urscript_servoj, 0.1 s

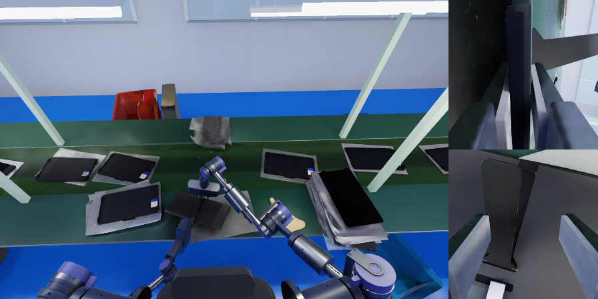R joints 161 -107 -107 -40 9 98 49, 560 76 136, 21 10 -97, -12 -98 -13, 46. L joints 95 94 -53 -98 55 41 -144, 469 132 64, 88 -30 -37, 34 -13 93, 10. Camera -123 -18 1255, 68 -2 -73, -4 -100 0
servoj([2.8172, -1.8665, -1.8588, -0.7068, 0.1589, 1.7055, 0.8470]) # right
rq_move(125) # right
servoj([1.6663, 1.6445, -0.9241, -1.7023, 0.9616, 0.7160, -2.5166]) # left
rq_move(227) # left

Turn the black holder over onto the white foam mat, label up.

servoj([2.8269, -1.8396, -1.8678, -0.5953, 0.1979, 1.6060, 0.6937]) # right
rq_move(124) # right
rq_move(255) # left
